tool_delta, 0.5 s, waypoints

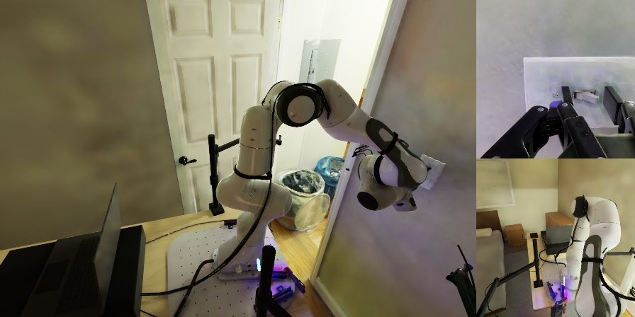R 721 511 710, 88 1 47, 1 -100 1, 35. Camera 759, 0 53 85, 100 0 0

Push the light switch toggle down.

R501498497499500500501
